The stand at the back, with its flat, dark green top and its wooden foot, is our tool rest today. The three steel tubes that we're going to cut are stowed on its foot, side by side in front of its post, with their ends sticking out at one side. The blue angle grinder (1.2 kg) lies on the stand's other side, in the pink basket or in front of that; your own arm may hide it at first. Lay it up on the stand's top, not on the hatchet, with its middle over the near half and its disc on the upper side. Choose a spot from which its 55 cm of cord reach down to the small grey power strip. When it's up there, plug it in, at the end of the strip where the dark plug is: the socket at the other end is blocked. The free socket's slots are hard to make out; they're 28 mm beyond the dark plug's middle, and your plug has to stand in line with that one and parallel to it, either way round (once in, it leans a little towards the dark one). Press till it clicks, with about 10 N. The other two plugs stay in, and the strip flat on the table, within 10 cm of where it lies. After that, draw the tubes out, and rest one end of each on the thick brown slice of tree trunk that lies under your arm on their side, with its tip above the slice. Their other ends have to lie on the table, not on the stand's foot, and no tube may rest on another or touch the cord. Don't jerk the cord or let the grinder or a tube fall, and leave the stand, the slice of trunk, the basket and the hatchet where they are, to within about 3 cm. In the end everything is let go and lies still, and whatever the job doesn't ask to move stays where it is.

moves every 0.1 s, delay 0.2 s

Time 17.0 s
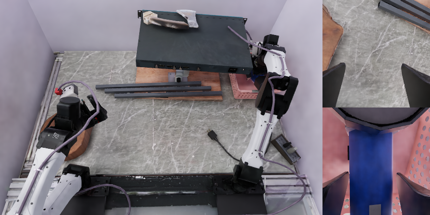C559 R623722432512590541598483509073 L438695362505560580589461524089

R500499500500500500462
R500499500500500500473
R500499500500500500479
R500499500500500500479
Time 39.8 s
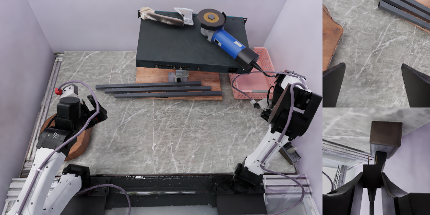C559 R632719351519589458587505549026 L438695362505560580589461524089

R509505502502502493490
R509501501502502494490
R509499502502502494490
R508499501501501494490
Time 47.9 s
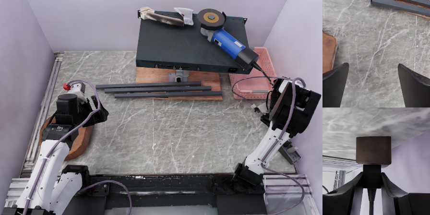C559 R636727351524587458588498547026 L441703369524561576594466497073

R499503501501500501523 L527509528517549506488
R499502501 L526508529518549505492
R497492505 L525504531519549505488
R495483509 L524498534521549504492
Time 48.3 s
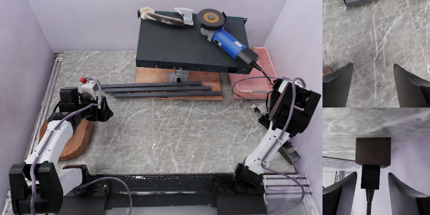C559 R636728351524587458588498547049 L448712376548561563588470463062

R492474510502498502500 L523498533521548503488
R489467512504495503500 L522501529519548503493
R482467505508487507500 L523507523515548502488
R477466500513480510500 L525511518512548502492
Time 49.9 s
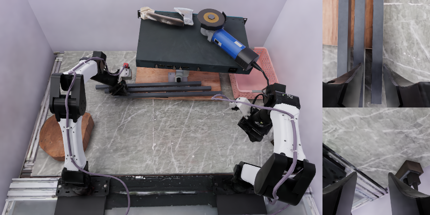C559 R591705344489598517570495572049 L469727409578562506506502400032

R474496505504517509500 L507494493496501495500
R485496507504512507500 L506496494497501496500
R491496507504508505500 L504497496498501498500
R492496507504504504500 L502498498
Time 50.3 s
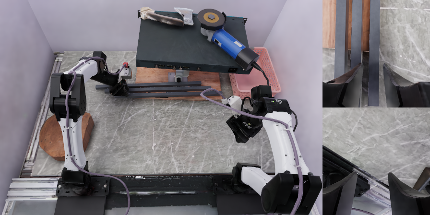C559 R583705342486597520579499561049 L471726408580560503505499400032

R493497507504502504500
R493497507504501503500
R494497506504500503500 L499501501
R495497505503500502500 L499501502
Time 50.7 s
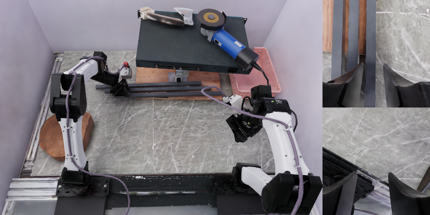C559 R582704343485597521583500556049 L472725407581558502504497400032

R497498503 L499501502
R498499501 L499501501
hold
hold
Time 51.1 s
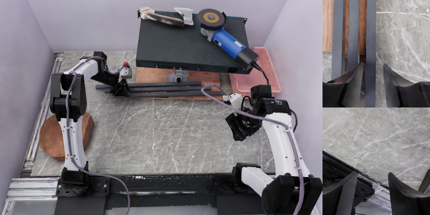C559 R581704344484596524583500556049 L472725407581558502504497400032

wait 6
L499503502
L499505503
L499509503
L499513503
L499517503
L499519502
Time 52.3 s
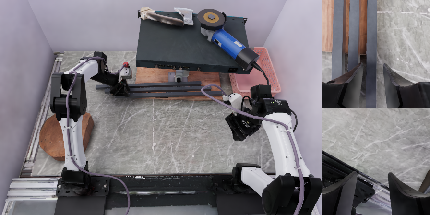C559 R581704344484596524583500556049 L472726407581558502504497400032

L499520500
L499521498
L499518496
L498518494497500501500
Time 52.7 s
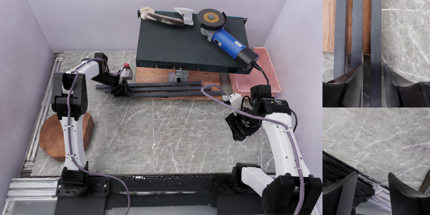C559 R581704344484596524583500556049 L472729409582558503504499400032

L498518493496500501500
L498518492496500501500
L498518492496500501500
L497518492496500501500
L497518492496500502500
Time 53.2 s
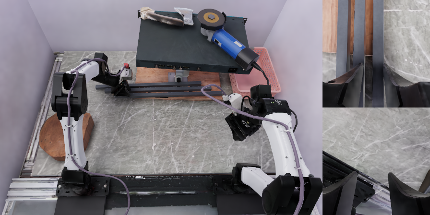C559 R581704344484596524583500556049 L472729410582557504504501400032

L497518492496500502500
L497518492495500502500
L497518492495500502500
L497518492495500502468
L497518492495500503468
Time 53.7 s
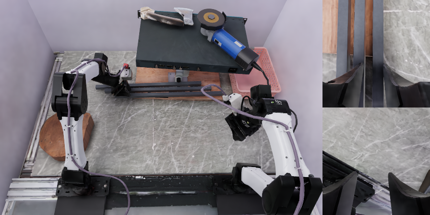C559 R581704344484596524583500556049 L473729410583556504504502400032

L496518492495499503479
L495518494496499504500
L495518494496499504500
L495519494496499504500
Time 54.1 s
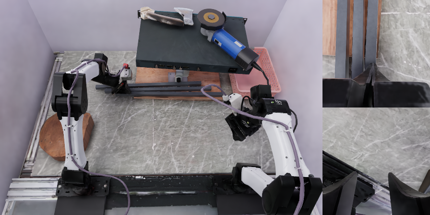C559 R581704344484596524583500556049 L473729409583555503503501400000

L495518494496499504500
L495518494496499504500
L495518494496499504500
L495518494496499504500
L495518494496499504500
L495518494496499504500
L494518494496499504500
L495518494496499504500
L495518490496499504500
L495517486496499504500
L494517482496499505500
L494517478495499506500
L493511481494499507500
L493506485493499507500
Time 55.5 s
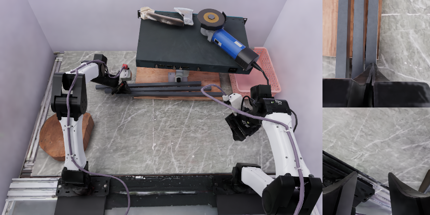C559 R581704344484596524583500556049 L473728409585553505503505400000

L493501488492499507514
L493496491492499507506
L492495493492499507520
L493494499495499505511
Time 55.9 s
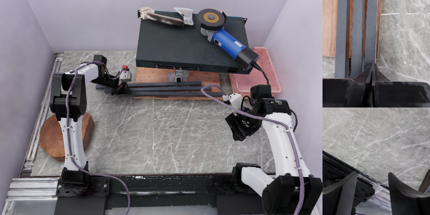C559 R581704344484596524583500556049 L473728408584554504503503400005

L495495501496499504526
L496496502497499503515
L497496501498500502511
L497495501
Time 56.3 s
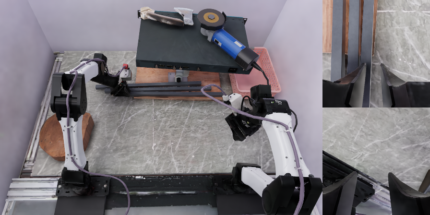C559 R581704344484596524583500556049 L472728407582557502503498400033

L497495501
L498495501
L498495501
L498496501
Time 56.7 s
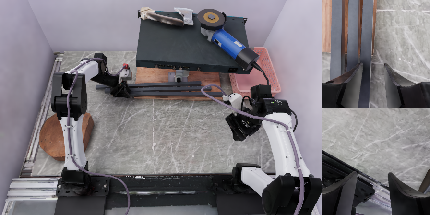C559 R581704344484596524583500556049 L472728407582557501503497400034

L498498500
hold
hold
hold
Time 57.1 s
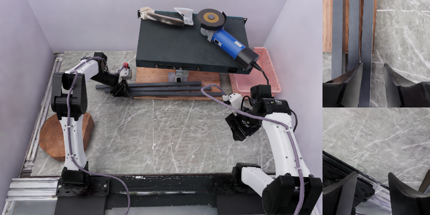C559 R581704344484596524583500556049 L472727408582558501503497400034

hold
L510497502
L520496503
L534495505
L544495507
L550494508501500500500
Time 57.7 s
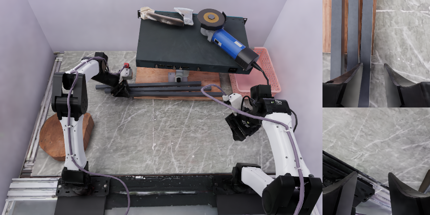C559 R581704344484596524583500556049 L473728407581559500503496400034

L550495510
L547496512502498499500
L545501511501498499500
L535504510
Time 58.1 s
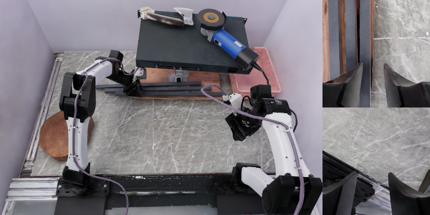C559 R581704344484596524583500556049 L489726407581559497499497400034

L527505510
L515505510
L507506509
L503505509
